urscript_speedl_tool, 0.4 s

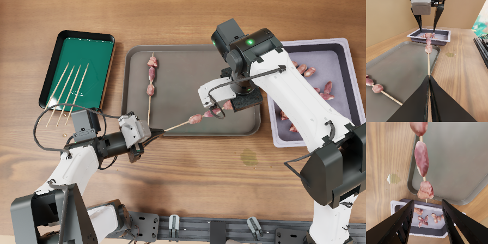R 109 743 296, 1 100 2, -31 -1 95, 52. L -94 775 215, 88 33 33, 36 0 -93, 3. Camera 880, -4 95 30, 100 4 0

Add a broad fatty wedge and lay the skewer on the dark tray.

speedl(in_tool([-0.258, 0.111, 0.043, -0.11, 0.07, 0.75]), a=5) # right
rq_move(116) # right
speedl(in_tool([-0.002, -0.018, 0.004, 0.29, -0.08, -0.38]), a=5) # left
rq_move(255) # left
